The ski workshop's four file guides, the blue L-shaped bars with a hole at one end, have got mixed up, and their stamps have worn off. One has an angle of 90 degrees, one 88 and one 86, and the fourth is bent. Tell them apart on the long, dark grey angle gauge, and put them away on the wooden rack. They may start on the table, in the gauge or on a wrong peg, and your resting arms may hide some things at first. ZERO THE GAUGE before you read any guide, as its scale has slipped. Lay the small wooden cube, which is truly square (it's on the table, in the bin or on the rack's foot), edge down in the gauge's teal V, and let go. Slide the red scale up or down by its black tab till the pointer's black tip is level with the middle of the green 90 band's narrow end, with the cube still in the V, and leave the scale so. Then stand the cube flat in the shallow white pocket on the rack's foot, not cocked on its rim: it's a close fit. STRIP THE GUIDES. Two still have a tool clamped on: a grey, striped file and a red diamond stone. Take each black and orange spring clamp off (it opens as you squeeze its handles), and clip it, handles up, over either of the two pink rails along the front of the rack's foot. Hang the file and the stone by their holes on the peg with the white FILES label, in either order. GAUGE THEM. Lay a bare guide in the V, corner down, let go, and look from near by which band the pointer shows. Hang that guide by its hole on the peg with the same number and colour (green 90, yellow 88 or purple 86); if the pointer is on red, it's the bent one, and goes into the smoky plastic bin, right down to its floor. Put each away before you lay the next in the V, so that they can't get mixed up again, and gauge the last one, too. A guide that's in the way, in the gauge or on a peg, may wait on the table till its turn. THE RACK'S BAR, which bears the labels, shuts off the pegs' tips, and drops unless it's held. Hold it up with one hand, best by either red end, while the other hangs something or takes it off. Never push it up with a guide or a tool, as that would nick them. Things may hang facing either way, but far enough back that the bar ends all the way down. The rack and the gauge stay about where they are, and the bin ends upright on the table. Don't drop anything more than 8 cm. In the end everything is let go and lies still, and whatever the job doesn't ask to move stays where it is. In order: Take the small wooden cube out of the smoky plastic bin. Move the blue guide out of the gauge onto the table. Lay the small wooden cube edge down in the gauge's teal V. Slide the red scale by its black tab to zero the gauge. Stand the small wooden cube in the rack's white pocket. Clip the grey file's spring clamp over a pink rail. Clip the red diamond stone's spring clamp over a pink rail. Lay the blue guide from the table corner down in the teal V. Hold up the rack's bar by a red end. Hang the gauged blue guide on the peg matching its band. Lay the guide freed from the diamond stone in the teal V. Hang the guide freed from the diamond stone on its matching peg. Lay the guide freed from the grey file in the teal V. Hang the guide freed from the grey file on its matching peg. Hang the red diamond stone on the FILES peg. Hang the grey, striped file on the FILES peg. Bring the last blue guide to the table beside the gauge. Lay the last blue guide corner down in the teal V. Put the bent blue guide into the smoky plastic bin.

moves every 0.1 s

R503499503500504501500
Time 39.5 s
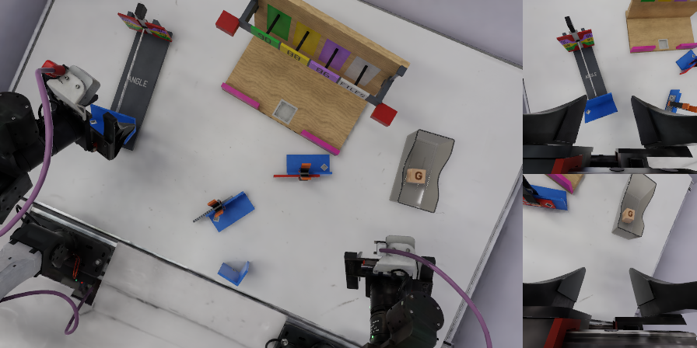C588 R562689214519565573596472500090 L434676286553559561579491440091

R505498507500509503500
R511496515500519506500
R517491523501528509500
R522482533503536510500
R527478537504543510500
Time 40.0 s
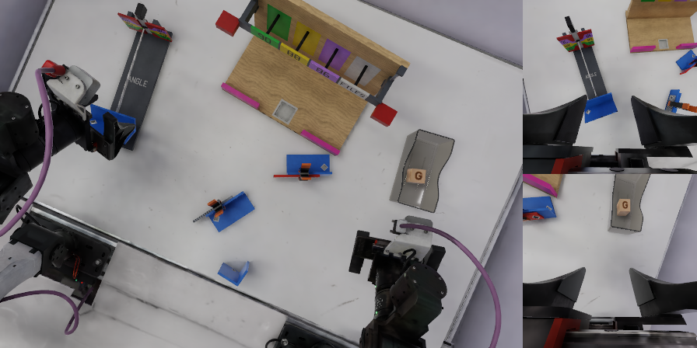C588 R565691219528572563596481479090 L434676286553559561579491440091

R528480538505547511500
R528484535504549512500
R527490530502550513500
R525494528501550513500
R524499526501550513500
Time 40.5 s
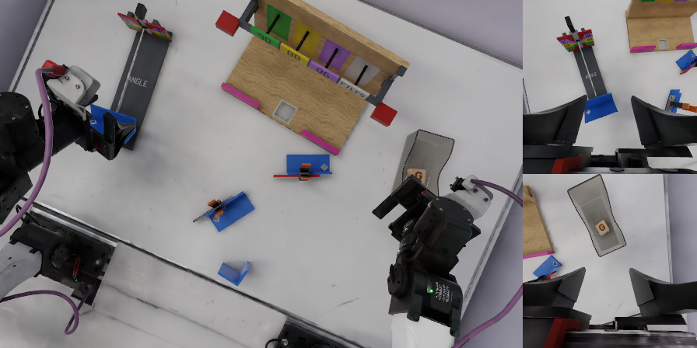C588 R573687235546578543573495432090 L434676286553559561579491440091

R523503523500550513500
R523508521499550513488
R523511521498550513488
R523512517498548512470
R522513513497546512478
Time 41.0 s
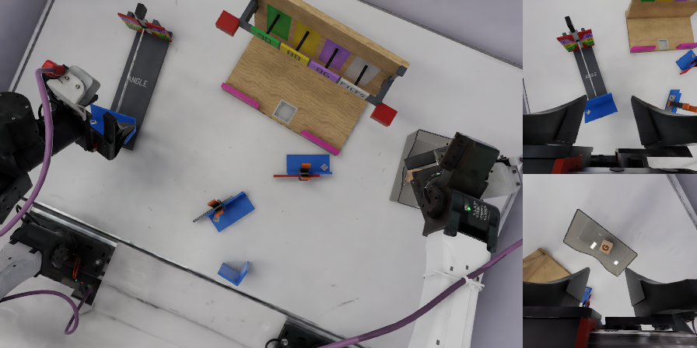C588 R580691251547587517528504404066 L434676286553559561579491440091

R517510506496541510477
R514507504496536509491
R509505499496528507494
R506504496496522506500
R503502492496515504500
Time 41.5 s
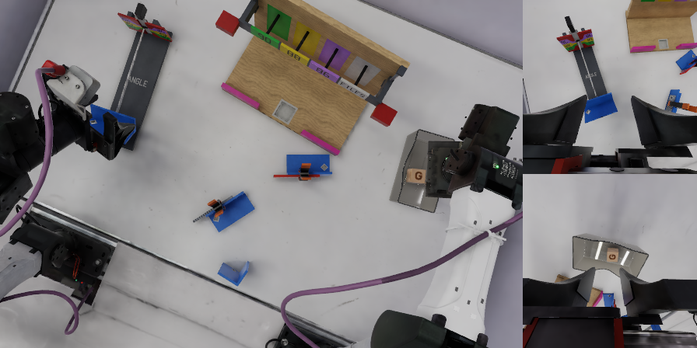C588 R586694257542591501493504400050 L434676286553559561579491440091

R501500492497510503500
R500499492497506502500
R500498494498504501500
R501498495498503501500
R501498495498503501500
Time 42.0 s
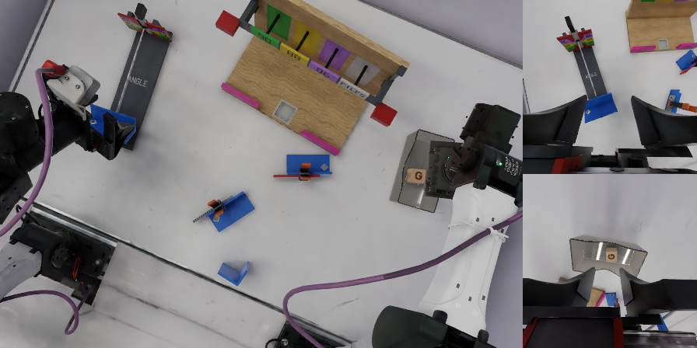C588 R585694256541591498488503401050 L434676286553559561579491440091

R501499496498502501500
R501500496
R500501497
hold
hold
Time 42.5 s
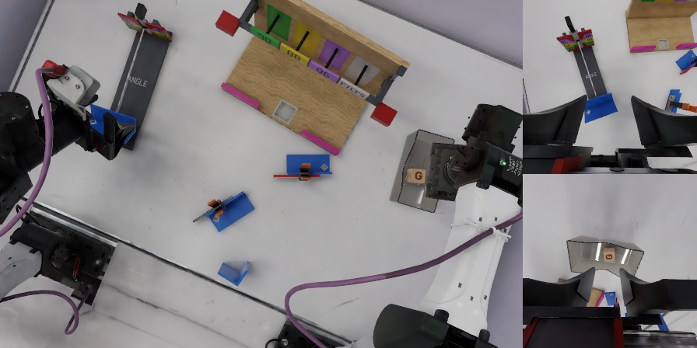C588 R586694255540592495486501401050 L434676286553559561579491440091

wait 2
R500506500
R499513499500498499500
R499520498500497499500
R499525497500496499500
R500523501502497498500
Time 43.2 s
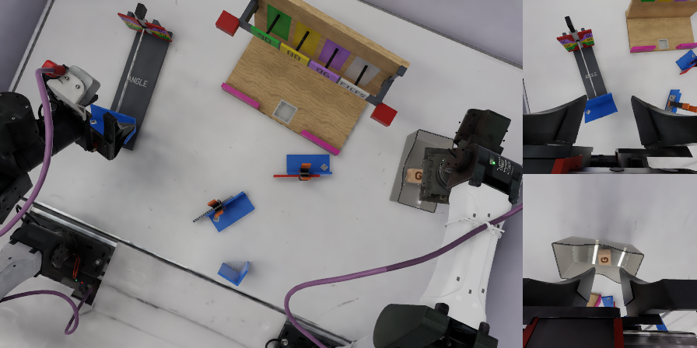C588 R584701253538592492486497401050 L434676286553559561579491440091

R502520505503497498500
R503519506504497498500
R503520506503497498500
R502522504502497498500
R502521504502497498500
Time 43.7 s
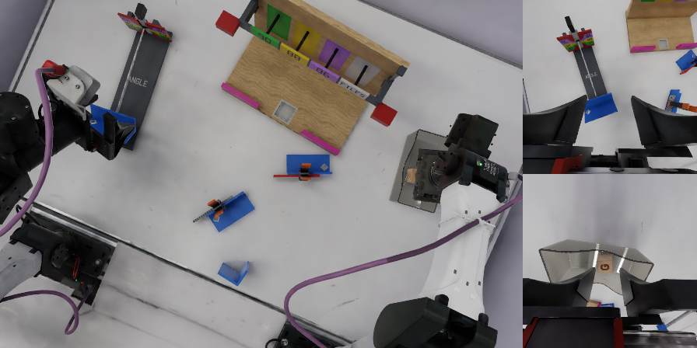C588 R585708253539592494486500401050 L434676286553559561579491440091

R501517503501497499500
R501512502501497499500
R501507502500497499500
R500506501500497499500
R500505500500497499500
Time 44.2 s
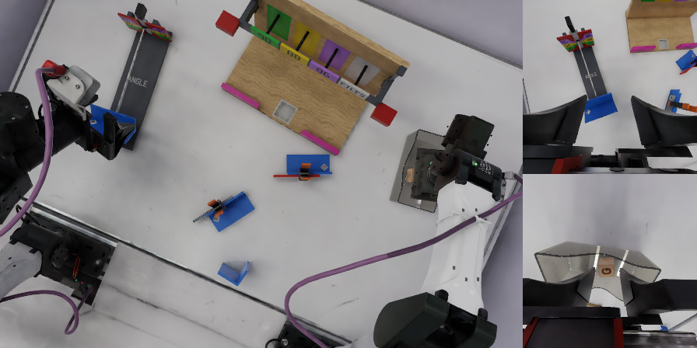C588 R585710254540592495486501401050 L434676286553559561579491440091

R500505499500497499500
R499504499499497500500
hold
hold
hold
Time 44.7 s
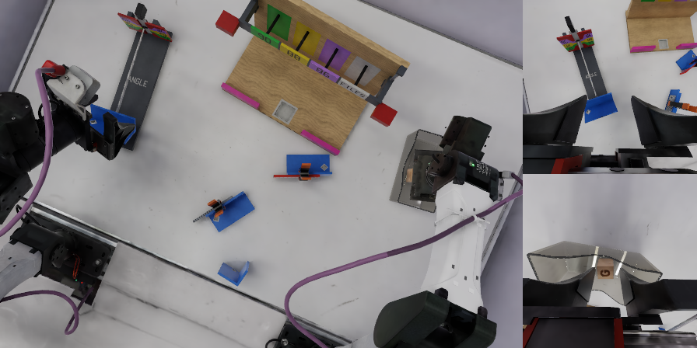C588 R585712254540592496489500401050 L434676286553559561579491440091

R500499501501500499460
R501499501501500499460
R501499500500500500461
R501499499500500500471
R500499499500500500471
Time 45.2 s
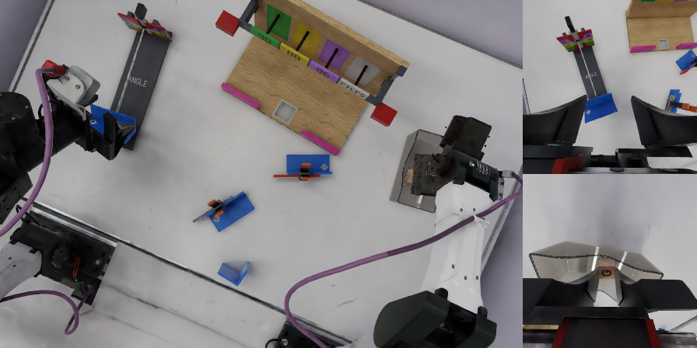C588 R585712254540592496489501401029 L434676286553559561579491440091

R499499500500500500471
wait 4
R500490499
R500480499
R500467499
R500454500
R498444501501498499490
R495440498501496499490
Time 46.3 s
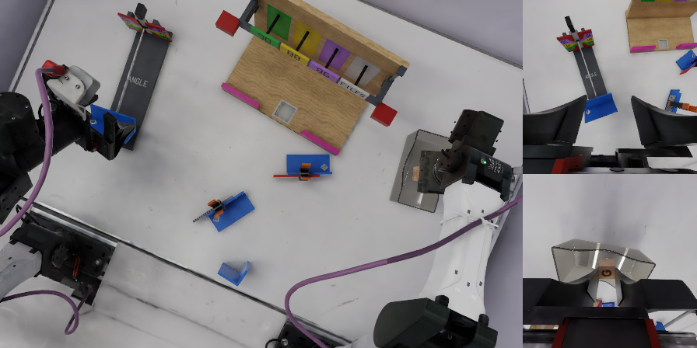C588 R586704255540592496490501401030 L434676286553559561579491440091

R485436497500486500490
R476433497500477500490
R463430500500465500490
R451428503500456500490
R438437506500451501490
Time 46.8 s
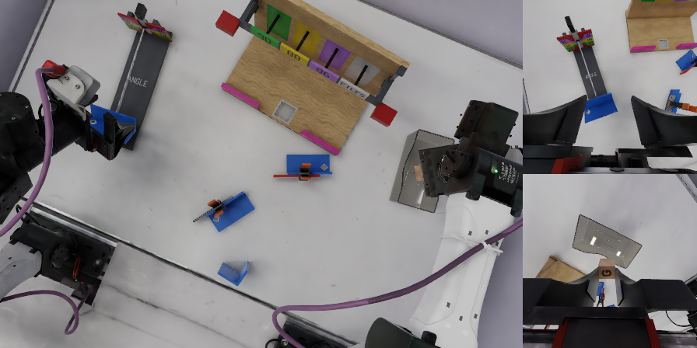C588 R577683255540591508521500402029 L434676286553559561579491440091

R431447507500449501490
R421468507500450501490
R415483508500451501490
R411493509501453502490
R411498513502454502490
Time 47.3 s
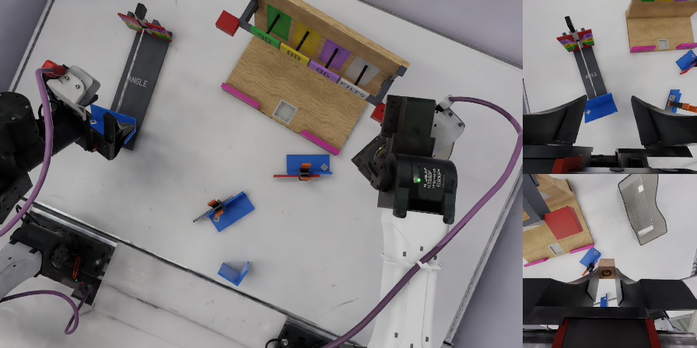C588 R547676256528592526573497432030 L434676286553559561579491440091

R412499517504455502490
R412499519505455502490
R412502519505455503490
R413507519504455503490
R419522519503454503490
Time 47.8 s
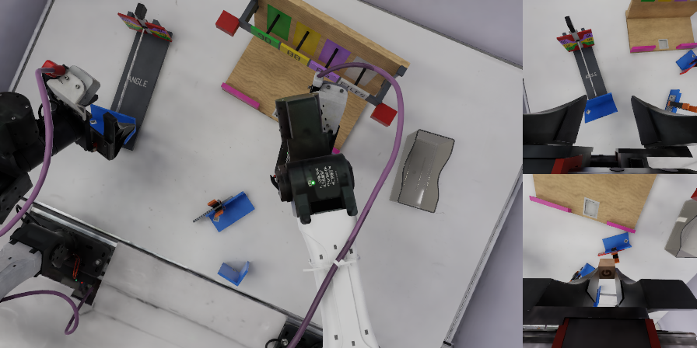C588 R516678259509592537598498481030 L434676286553559561579491440091

R424535521502452503490
R436546520503453503490
R446555517503454503490
R456554515503459503490
R461548516504464504490
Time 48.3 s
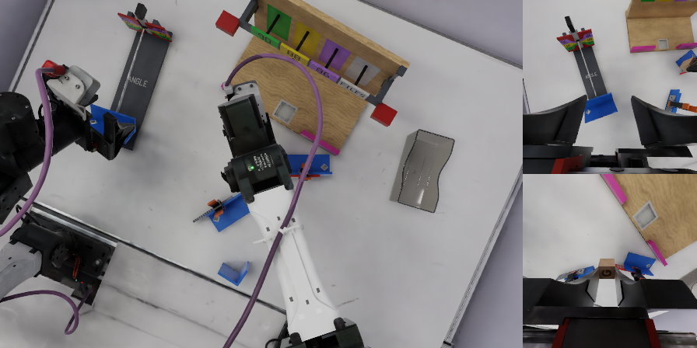C588 R499696262490594534595498532030 L434676286553559561579491440091

R466534516505471505490
R471525514505476505490
R477514510504484505490
R483508508503490504490
R486505505502494504490
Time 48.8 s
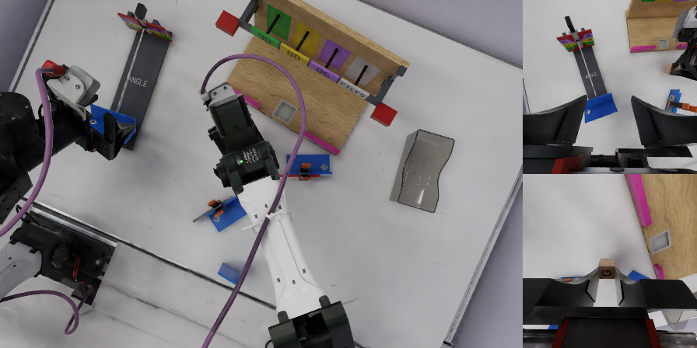C588 R494703265482592534586498551030 L434676286553559561579491440091

R487504503501495504490
R488505502500496504490
R488505502500496504490
R489505502500497503490
R492502502
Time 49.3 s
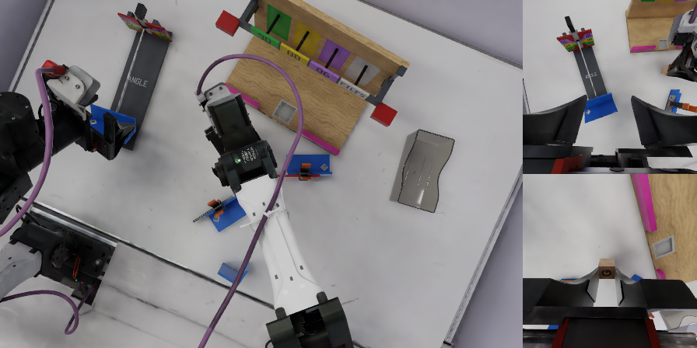C588 R492705266479592533584500554030 L434676286553559561579491440091

R496499501
R499497502
R501497502
R501497502
R501497501
R501497501
R501497501
R501497501
R501497501
R501497501
R501497501
R501497501
R501497501
R501497501
R501498501
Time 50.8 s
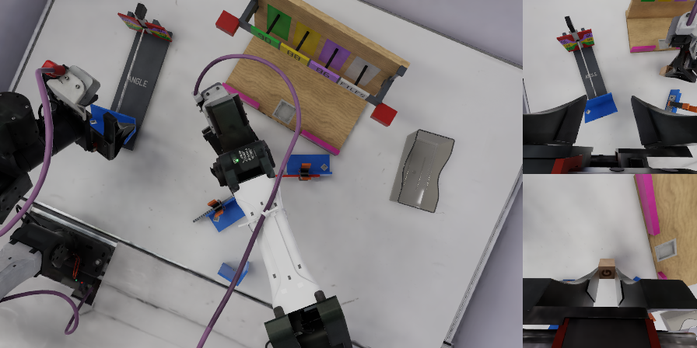C588 R491705266477592533584501555030 L434676286553559561579491440091

R501498500
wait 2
R501504499
R501508499
R500514499
R500519498
R500523497
R501525496
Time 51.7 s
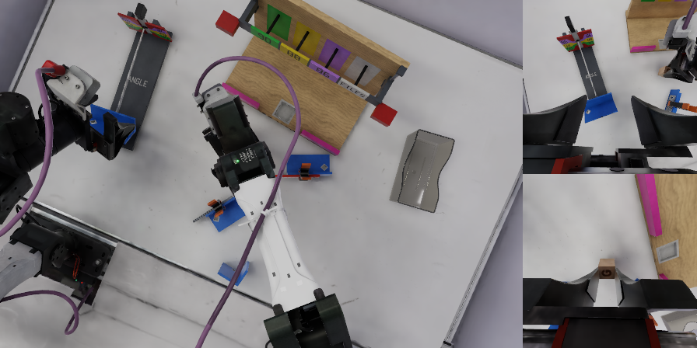C588 R491707266477591534584501555030 L434676286553559561579491440091

R500520498
R500516498
R500513498
R500513497
R501514496498500500521
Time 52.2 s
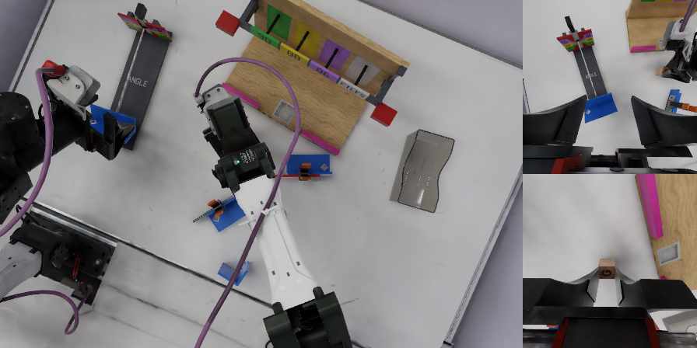C588 R491709267477591535584500555030 L434676286553559561579491440091

R501514496498500499521
R501513496498500499520
R500509497
R500508498
R500506498
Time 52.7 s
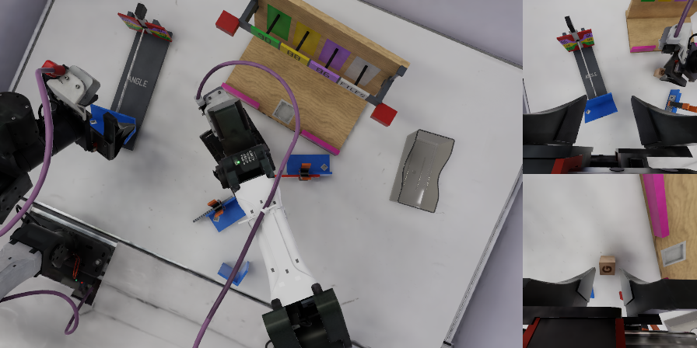C588 R491711266477591534584501555049 L434676286553559561579491440091

R500504499
hold
hold
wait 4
R500489500 L492498502500497501495
R500480499 L483495504500493501495
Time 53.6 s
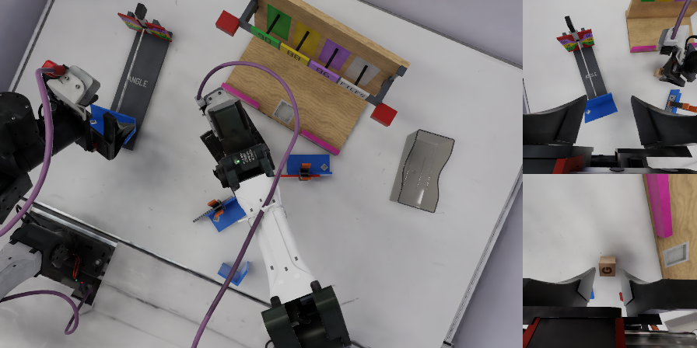C588 R491712266477592533584501555049 L434676286552559561580491440089

R499471500 L466490508499486503484
R498463501501500502500 L450484512499479504488
R492462503501499506500 L441477514500475505479
R487464501500498509500 L439472515501474506487
R477464503500496516500 L445474512500477505489
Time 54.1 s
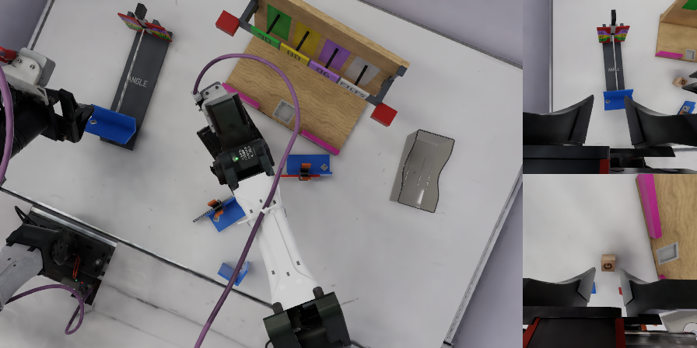C588 R490706267475591533583503555049 L416672291532562572593495463063

R467464507500495523500 L451478510499479505500
R453464511500493534500 L462484507499484504500
R441464514499491542500 L471488505499487503500
R431469519499489549500 L483492503499492502500
R428475523499489553500 L490492502500495501500
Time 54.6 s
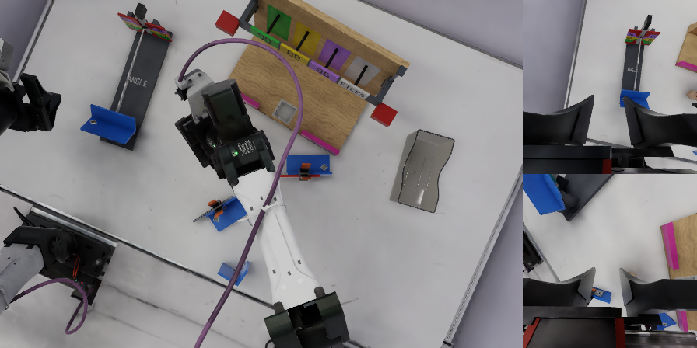C588 R472698271441575529571532562049 L404669293516564575598499479061

R429482524500489553494 L495491502
R431483523501488553494 L496491502
R439483520502489548484 L497490503
R447484516502489543488 L497490503
R460482511502490535491 L497491503
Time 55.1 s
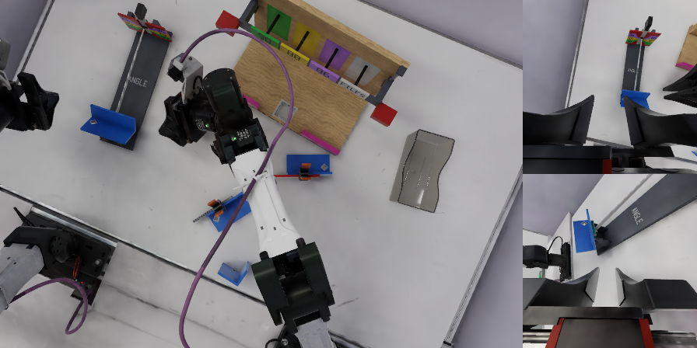C588 R450702280410536523542563565033 L403668294516564575598499480061

R469478507503491528500 L498495501
R479475502504492520500
R486473499505493514500
R491474498505494509500
R494479498504495506500
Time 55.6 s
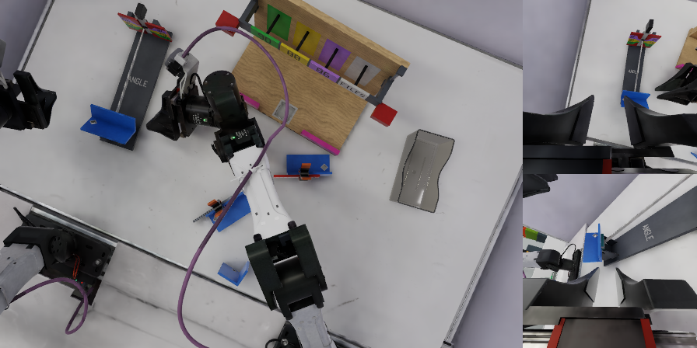C588 R444701282404519521528569567032 L403667294515564575598499481061

R496484498503496504500
R496485498503496504500
R496486499503497503500
R497488500503498502500
R498492500
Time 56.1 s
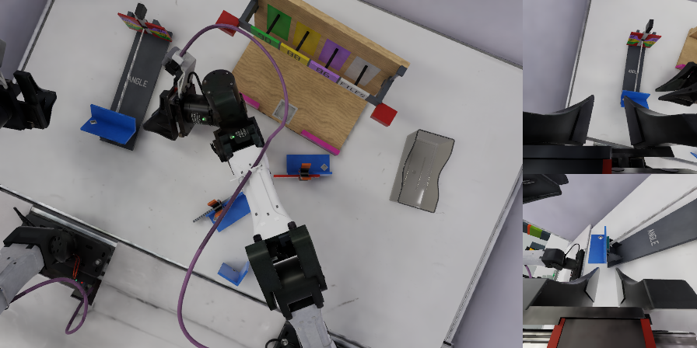C588 R443698281403516518524568569032 L403667294515564575598499481061

R499496500
R500498500
R501498501
R501498501
R501498501
R501498501
R501498501
R501498501
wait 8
R496500500
R491500500
R487501500500500501500
R482502500
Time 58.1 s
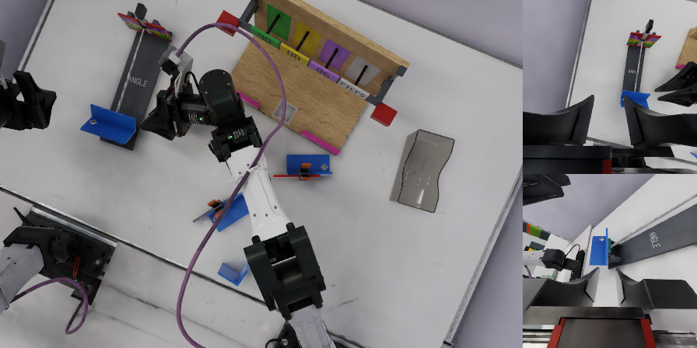C588 R442696281403515518523567570032 L403667294515564576598499481061

R480506499500499501500
R480512500
R482519500
R484526500496500499500
R489530500495500499500
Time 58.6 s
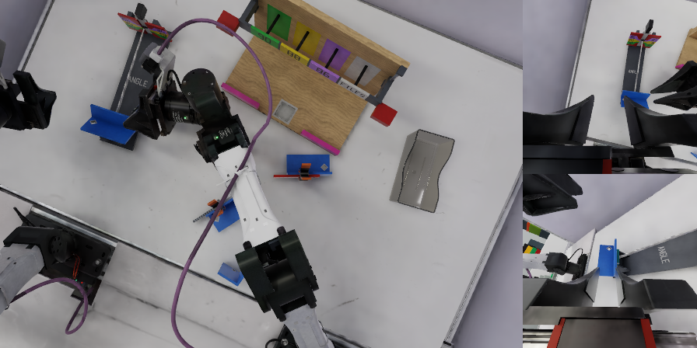C588 R435692281402513517521564574032 L403667294515564576598499481061

R493530500495500499500
R497528500495501499500
R498525500495501499500
R498524500495501499500
R498524500496501499500
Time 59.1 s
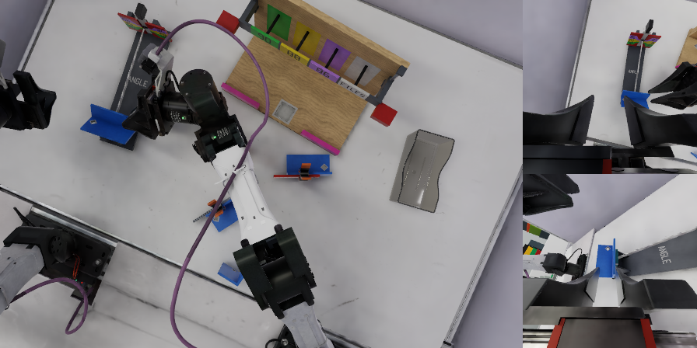C588 R434694282402513517521565573032 L403667294515564576598499481061

R498523499496500499500
R498519498496500499500
R498509499
R498497500
R499491501
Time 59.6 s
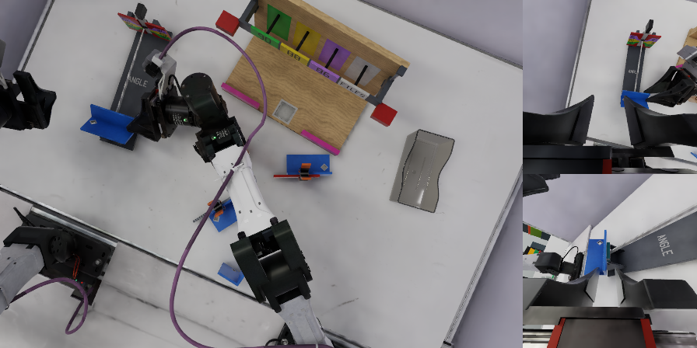C588 R434701281403516516523569569032 L403667294515564576598499481061

R500492501
R500492501
R500492501
R500493501
R501493501
R500494501
R501493501
R501494501
R500494501
R500494501
R500494501
R500494501
R500494501
R500494501
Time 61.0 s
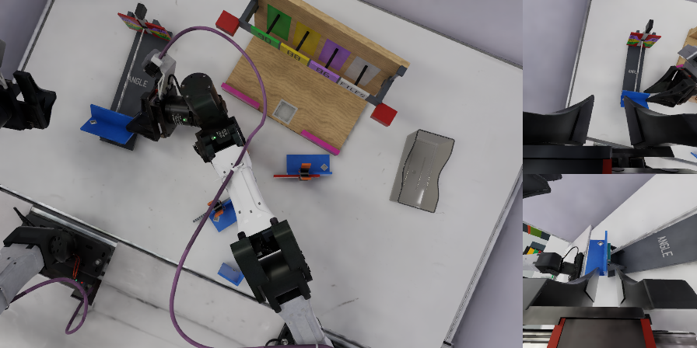C588 R434700281402515516522568570032 L403667294515564576598499481061

R500495500
R501497500
hold
R501503500
R501505500
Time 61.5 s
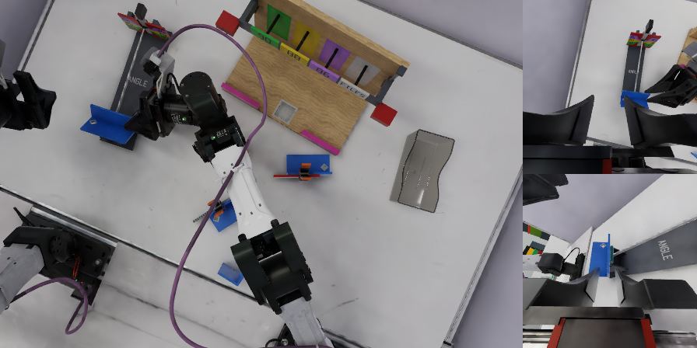C588 R434698281402514517522568570032 L403667294515564576598499481061

R501505499
R501504500499500499468
R501505499499500499468
R501505499499500499480
R501504499
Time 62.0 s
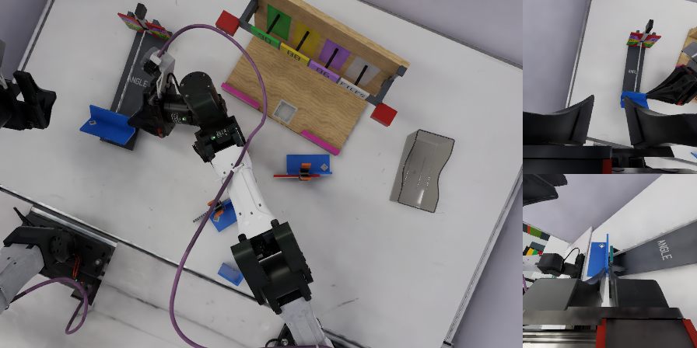C588 R434698281403514517522568570005 L403667294515564576598499481061

R500504499
R500504499
R501503499
R501503499
R500503499
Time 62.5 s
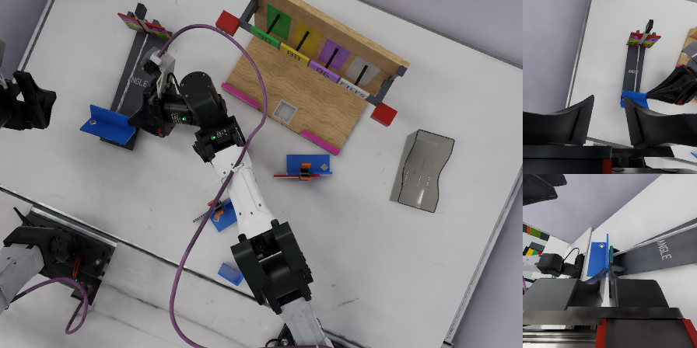C588 R434699282403515517523568570005 L403667294515564576598499481061

R500503499
R500503499
R500503498
R500503499
R500503498
R500503498
R500503498
R500503498
R500503499
R500503499
R500503499
R500502499
R500503499
R500503499
R500502499
R500502499
R500502499
R500502499
R500502499
R500502499
R500502499
R500502499
R500502499
R500502499
R500502499
R500502499
R500502499
R500502499
R501494499
R503486499
